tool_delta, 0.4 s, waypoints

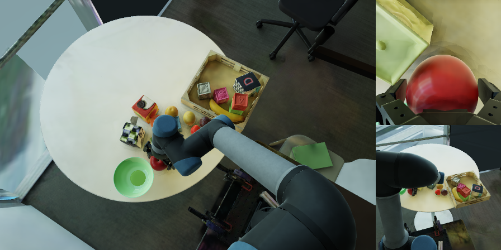R -109 952 120, -15 95 -27, 86 0 -51, 85. Camera 983, 1 96 28, 100 -1 0

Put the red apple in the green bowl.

R500499496501501499460
